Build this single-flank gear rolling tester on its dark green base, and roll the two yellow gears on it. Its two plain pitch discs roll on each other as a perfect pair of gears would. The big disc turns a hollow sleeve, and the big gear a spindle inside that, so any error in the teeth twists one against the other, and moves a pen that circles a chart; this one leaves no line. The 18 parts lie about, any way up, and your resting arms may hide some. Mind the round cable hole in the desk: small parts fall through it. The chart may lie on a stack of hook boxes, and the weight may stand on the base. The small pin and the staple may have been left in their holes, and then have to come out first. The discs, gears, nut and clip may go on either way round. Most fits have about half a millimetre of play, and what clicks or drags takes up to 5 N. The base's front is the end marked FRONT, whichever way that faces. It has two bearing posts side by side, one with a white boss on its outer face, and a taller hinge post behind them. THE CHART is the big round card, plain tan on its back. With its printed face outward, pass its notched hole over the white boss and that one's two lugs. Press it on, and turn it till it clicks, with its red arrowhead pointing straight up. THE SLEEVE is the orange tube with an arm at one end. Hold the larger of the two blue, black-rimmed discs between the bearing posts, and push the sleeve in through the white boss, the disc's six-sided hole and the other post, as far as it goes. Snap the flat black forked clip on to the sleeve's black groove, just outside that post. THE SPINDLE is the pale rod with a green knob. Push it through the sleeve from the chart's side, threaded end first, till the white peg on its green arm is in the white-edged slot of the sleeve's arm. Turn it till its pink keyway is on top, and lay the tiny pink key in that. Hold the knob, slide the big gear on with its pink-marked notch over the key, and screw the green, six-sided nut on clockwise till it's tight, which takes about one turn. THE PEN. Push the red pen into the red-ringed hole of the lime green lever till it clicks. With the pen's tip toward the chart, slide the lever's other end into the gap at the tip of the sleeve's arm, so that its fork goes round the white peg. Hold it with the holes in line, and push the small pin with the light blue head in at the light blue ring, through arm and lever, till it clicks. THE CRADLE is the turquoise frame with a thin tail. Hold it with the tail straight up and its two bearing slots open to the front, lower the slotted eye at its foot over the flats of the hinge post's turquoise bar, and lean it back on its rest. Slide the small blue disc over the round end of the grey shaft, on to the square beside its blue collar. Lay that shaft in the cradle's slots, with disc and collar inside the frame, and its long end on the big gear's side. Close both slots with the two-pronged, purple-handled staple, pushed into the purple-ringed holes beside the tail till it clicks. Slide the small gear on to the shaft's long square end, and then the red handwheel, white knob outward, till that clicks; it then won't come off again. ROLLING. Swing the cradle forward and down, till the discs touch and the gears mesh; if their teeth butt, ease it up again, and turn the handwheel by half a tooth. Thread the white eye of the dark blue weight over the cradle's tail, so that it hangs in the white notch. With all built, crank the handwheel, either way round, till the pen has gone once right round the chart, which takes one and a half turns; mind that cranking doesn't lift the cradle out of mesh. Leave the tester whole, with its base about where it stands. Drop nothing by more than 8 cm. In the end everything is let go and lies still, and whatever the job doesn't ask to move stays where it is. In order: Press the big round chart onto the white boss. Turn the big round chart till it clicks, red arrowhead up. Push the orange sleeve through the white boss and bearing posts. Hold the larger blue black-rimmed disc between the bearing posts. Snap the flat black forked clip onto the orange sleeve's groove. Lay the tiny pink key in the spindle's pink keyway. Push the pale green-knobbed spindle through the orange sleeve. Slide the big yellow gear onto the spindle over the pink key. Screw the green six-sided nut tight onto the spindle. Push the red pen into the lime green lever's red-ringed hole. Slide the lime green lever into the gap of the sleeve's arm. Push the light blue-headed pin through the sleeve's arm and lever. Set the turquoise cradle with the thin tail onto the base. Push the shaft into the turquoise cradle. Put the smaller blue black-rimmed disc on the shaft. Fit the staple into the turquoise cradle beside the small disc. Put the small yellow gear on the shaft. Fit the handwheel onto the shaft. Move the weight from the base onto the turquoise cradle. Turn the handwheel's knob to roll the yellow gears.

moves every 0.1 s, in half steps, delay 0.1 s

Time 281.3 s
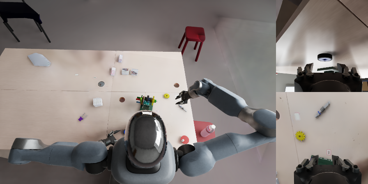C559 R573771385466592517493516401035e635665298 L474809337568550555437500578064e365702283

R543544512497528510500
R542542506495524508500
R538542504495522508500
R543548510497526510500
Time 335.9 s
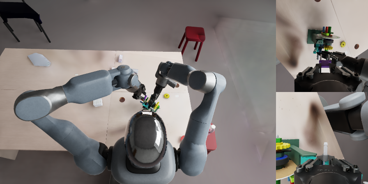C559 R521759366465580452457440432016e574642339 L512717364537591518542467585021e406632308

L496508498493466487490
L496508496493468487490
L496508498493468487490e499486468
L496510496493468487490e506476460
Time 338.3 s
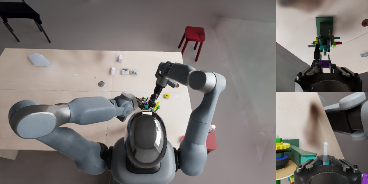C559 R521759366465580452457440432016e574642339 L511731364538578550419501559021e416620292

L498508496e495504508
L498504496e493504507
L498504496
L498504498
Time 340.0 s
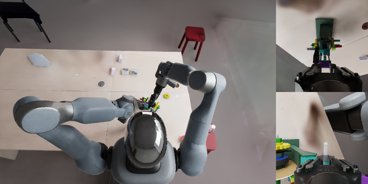C559 R521759366465580452457440432015e574642339 L510735364537578551418501557021e418620296

L502506502
L502504502
hold
hold
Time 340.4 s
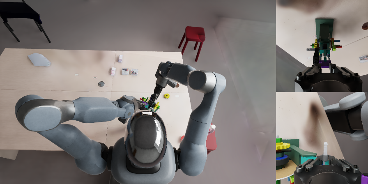C559 R521759366465580452457440432015e574642339 L511736365537578551418501558021e419620297

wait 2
L502510504
L505518507
L505522507502500500490
L505522507
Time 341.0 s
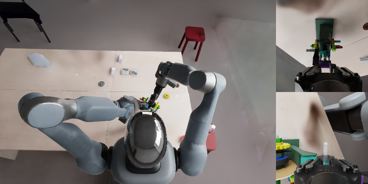C559 R521759366465580452457441432015e574642339 L511738366537578551418501557021e421620300

L505524507
L503520506
L504514504e500510524
L504512504e496510522
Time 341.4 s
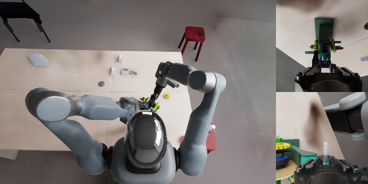C559 R521759366465580452457441432015e574641339 L512742367537578551418500558021e424620304

L504510504
L502508502
L502508502
L502508502
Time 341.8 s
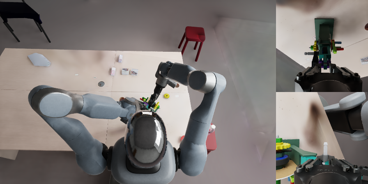C559 R521759366465580452457441432015e574641339 L513744368537578551418501557021e424622308

L502508502
L502508502
L502506502e493508511
L500506500e493508511
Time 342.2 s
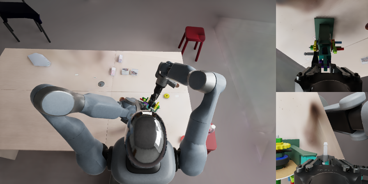C559 R521759366465580452457441432015e574641339 L513745368537577552418500558021e425622309

L498506496
L498506496
L498506496
L496506496
L496506496
L498506496
L498506496
L496506496
L496506496
L498506496
L498506496
R500500500500502500514 L496506496
R500500500500502500509 L496506496
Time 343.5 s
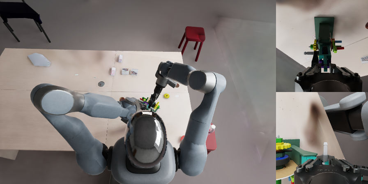C559 R521759366465581452457441432016e574641338 L514745369537577552418500558021e425623310

R500500500500500500506 L498506496
R503502506 L498506496
R504500504 L496506496
R504500504 L496506496
R514478517 L496506496
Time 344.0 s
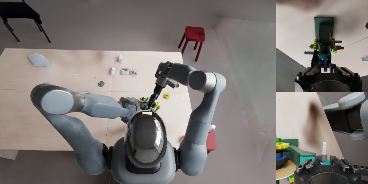C559 R520759366465580451457440432023e574641338 L514745369537577552418500558021e424623310

R523454530 L496506496
R533474551510510499540 L496506496498502502514
R543506560518516496540 L496506496498502502509
R538514540512514497537 L498504498498500502506
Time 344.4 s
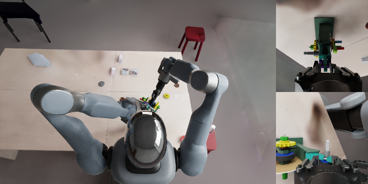C559 R525754373464582456455444431043e576640337 L513746368537577551419500558025e424623310

R529524531512512497518 L495484491
R533540537516516497507e507496495 L488468483
R537546536516518497500e505496494 L486460479e450504459
R541548536517518494500 L484476474500504498535e442514471
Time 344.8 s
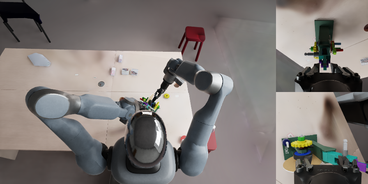C559 R532761381461587470446452431069e580640335 L511743366536578551418500558029e420623306

R537548536516518496500 L485492468496510496535
R537546534516516497500 L479500464494510495526
R537548532516516497500 L484526472490512495508
R537550534516518496500e514510503 L490556479486516495500
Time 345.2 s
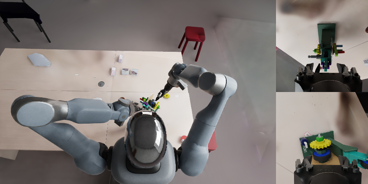C559 R539769389462591485437462432069e583641335 L508740360541578547421504562063e410626301

R537550534516518496500e512512505 L490570481484516495500e457554552
R537550532516518496500 L493568493491512493500e464558561
R537550532516518497500 L495570506495510491500
R535550531514518497500 L495572512495508493500
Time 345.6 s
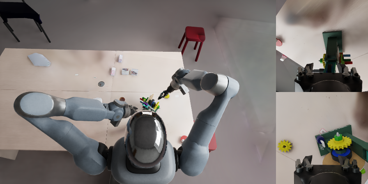C559 R547780399464593505426475437069e587644335 L507754357550579535431512571064e402636312

R535550531514518497500 L496570518500502496500
R537550534516516496500 L500568524508498497500
R537552532516518496500 L500570520508500497500e509558571
R535550531516518497500 L502572520508496499500e515566574
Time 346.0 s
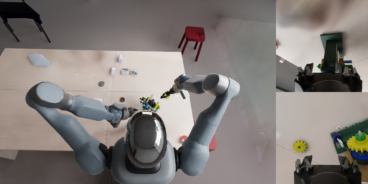C559 R555790408468592522418485445069e591649337 L507768361554576536433512573064e405645326

R537552532516518497500 L506570525508492499500
R539552534514518497500 L510570519508494501500
R537552532514518495500 L512568523508490503500
R539548538518518496500 L518568524508486505500
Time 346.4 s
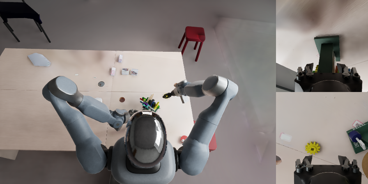C559 R561798414473590535412492453069e594655340 L508781365553573543430508571064e410657340

R531544533516516497500 L522560522508488505500
R522530520508510499500 L515538513504494502500e517558532
R507510509 L513528513502494502500e502552520
R501498508 L515528515500490502500
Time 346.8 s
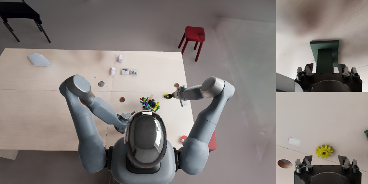C559 R568807420480586546408499462069e596663344 L511793368546573551424503565064e421670352

R500498504 L519526512500492504500
R502498504 L513520513502492504500
R502498504 L511516513502494502500e505534511
L509514509e495534506
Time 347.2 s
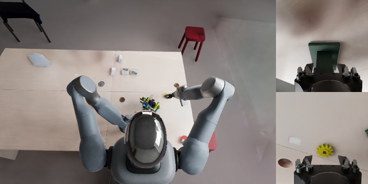C559 R568807421480586547408499462069e596663344 L514798370541574554420501560064e425677356

L507510509500496500500
L505508509
L507508509500496502500
L507508511
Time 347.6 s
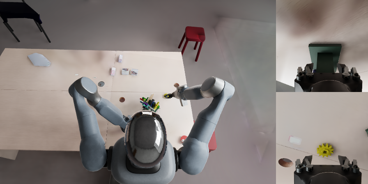C559 R568807421480586547407499462069e596663344 L515801371539574554419501558064e425682357

L509506509502498500500e496526504
L501504506e490524501
L500502504
L501498506
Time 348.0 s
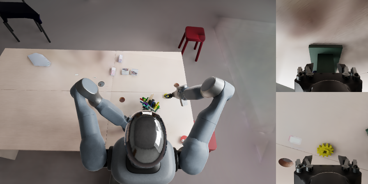C559 R568807421480586547407499462069e596663344 L516802371538575555418500557064e426686358

L501498506
L501498506
L501498506
hold
hold
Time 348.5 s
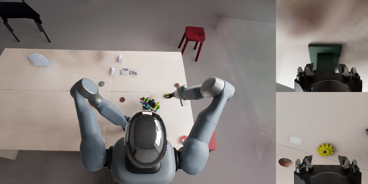C559 R568807421480586547407499462069e596663344 L516802372538574555418500557064e426686358

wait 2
R498516502 L509512513
R496530504498498498500 L516524522
R494536501 L516526526
R494518501 L507514515e498522502
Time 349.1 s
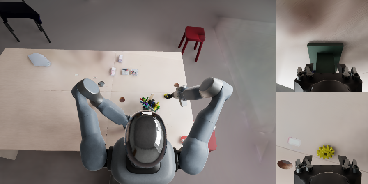C559 R568810422480586547408499462069e595666345 L518805375538574555418500557064e427688358

R498514502 L505512511e494522499
R497516506 L507514509
R496518504 L507514511
R494514503 L507512509
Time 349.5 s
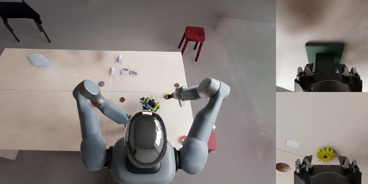C559 R568814422480586546408499462069e594668347 L519807378538574555418500557064e427691359

R496508502 L504508504
R496508502 L504506502
R496508504 L506508505e494518499
R494510503 L506510505e494522499
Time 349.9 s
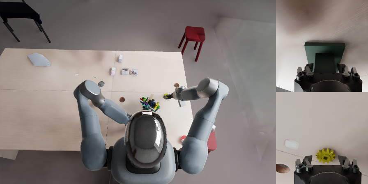C559 R567815423480586546408499462069e594670348 L521809379538574555418500557064e428693359

R494510503 L503510506
R496510502 L504506504
R498506500500498500460 L502504502500500500460
R498502500500498500460 L502502498500500500460
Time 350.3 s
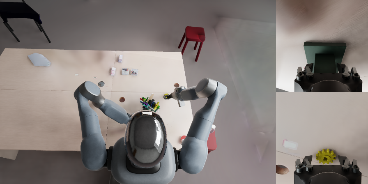C559 R567817424480586546408499462064e593672349 L521810380538574556417500556059e427695359

R496502498498498500460 L500502498500500500460
R498502496498498500460 L498502500500500500460
R498502496500498500460 L500502500500500500460
R498502498500498498460 L500502500500500500460
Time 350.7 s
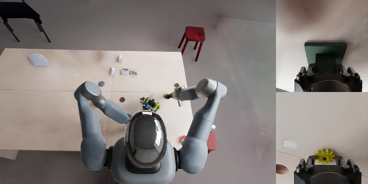C559 R566817424480586546408499461052e593672349 L521810380538574555418500557050e427695359

hold
hold
hold
hold
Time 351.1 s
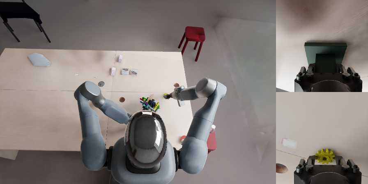C559 R566817424480586546408500461052e593671349 L521810380538574555418500557050e427695359

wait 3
R500470498500502502490 L500500502500498500490
R499440494 L500500502500494500490
R498448502
R487458487497506516490 L498502504500494500490
R479456464493512531490 L497502508500490500490
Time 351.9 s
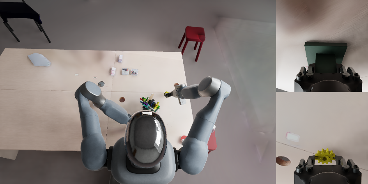C559 R566809423479586546408497462052e595665345 L521810380537574556416500555051e428696359

R475448462495514536490 L497502510500486500490e498526500
R471452461495514536490 L497500510500484500490e498528500
R470456459494514538490 L495500512500484498490
R472456459494514538490 L495500514500484498490
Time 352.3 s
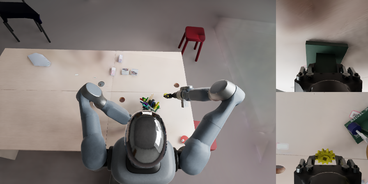C559 R562801415465582544407477470052e605662338 L521810380532574559413500549052e428700360

R472456459493514537490 L495500514500484500490
R471454461493514535490 L493500515502484500490
R473454461495514536490 L492500517502484500490e496530498
R474456459494514538490 L490500517500484500490e492534495
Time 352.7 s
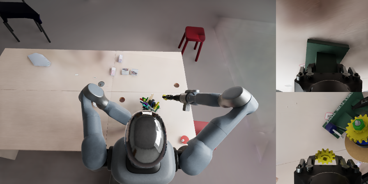C559 R556792406447572545416449483051e617663326 L521810381527574562408500539054e431703360

R476458458494514538490 L490500519500484500490
R476458460495514536490 L488500519502482500490
R474456459493514535490 L488500521502482500490
R474456459493514535490 L488500521502482500490e498528496
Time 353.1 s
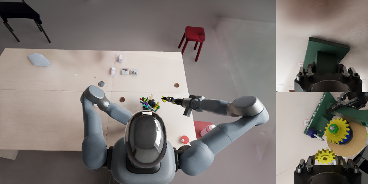C559 R551783397435558548431428493051e627666315 L521811382521574563405501531055e431708360

R474454459495514536490 L486500523502484502490e496528496
R476456460494514538490 L486500521502484502490
R474454459494514538490 L486500521502486500490
R476456460493514535490 L484500521502488500490
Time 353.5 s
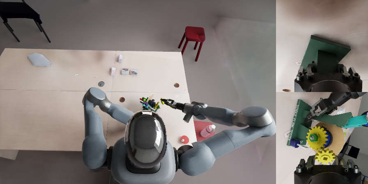C559 R547775389427543553451413503051e635672304 L521811383516575565403501523056e433713359

R474454459493514537490 L484500521502490500490
R475454462494514538490 L486500519502492500490
R477460462495512534490 L486500519502494502490e490512495
R481464468495510528490 L486500519502494502490e488512495
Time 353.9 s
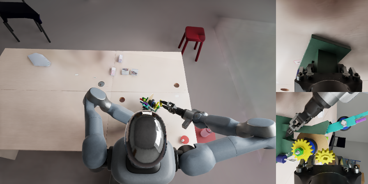C559 R542767380423526558476404512051e640678293 L521811383515575565402501521056e433713359

R486470477496508522490e517538447 L486500517502494500490
R493480489499506514490e512532459 L486500517
R495482493499506512490 L486500519
R493482491499504512490 L486500519
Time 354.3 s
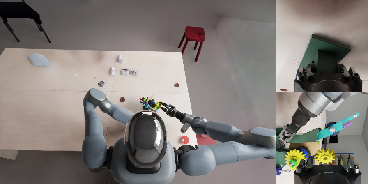C559 R540763376423518562489402515051e643684286 L521811383514575565402501520056e432715359

R493484489499504512490 L486500517
R495486491499504510490e507526469 L486500517
R497488492499504508490e505528466 L486500519
R496488496499504508490 L486500519
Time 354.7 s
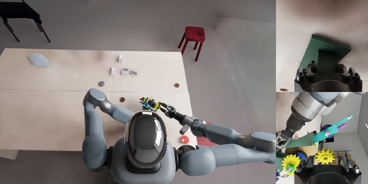C559 R538760373424513564497401517051e644688281 L521811383514575565402501520056e432715359

R496488496499504506490 L486500517
R496488496499504508490e502520476 L486500517
R498490498501504506490 L486500519
R500494498 L486500519
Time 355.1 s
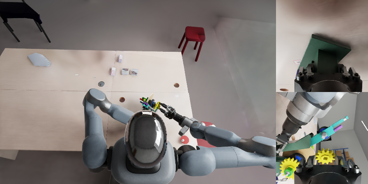C559 R537758372425510565502402518051e644691277 L521811383514575565402501520056e432715359

R500496502 L486500517
R500496504e500498502 L486500517
Re500502496 L486500519
R504496502 L486500519
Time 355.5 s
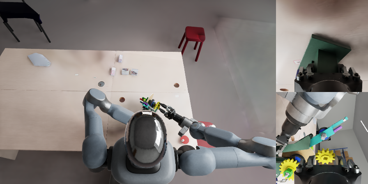C559 R537758372425509566503402517051e644692276 L521811383514575565402501520056e432715359

L486500517
Re499494508 L486500517
Re499492510 L486500517
L486500519
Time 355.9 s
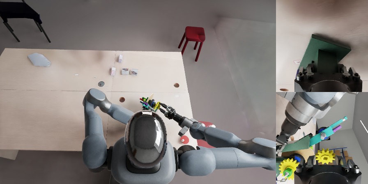C559 R537758372425509566503402517051e644693275 L521811383514575565402501520056e432715359

L486500519
L486500517
L486500517
L486500519
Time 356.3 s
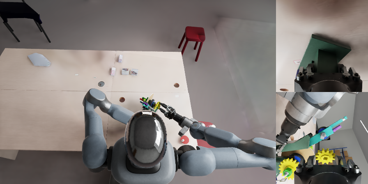C559 R537758372425509566503401517051e644693276 L521811383514575565402501520056e432715359

L486500519
L486500517
L486500517
Re502516482 L486500519
Re500524474 L486500519
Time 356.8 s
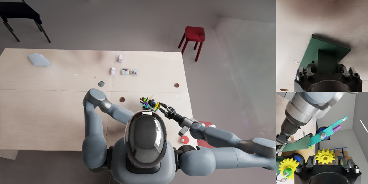C559 R537758372425509566503401517051e644693276 L521811383514575565402501520056e432715359

Re500520480 L486500517
Re499512486 L486500517
R502506498 L486500517
R502508496 L486500519
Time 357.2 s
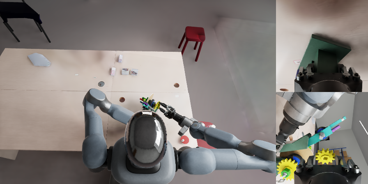C559 R537757372425508566503401516051e645695273 L521811383514575565402501520056e432715359

R502504498 L486500519
L486500517
L486500517
L486500519
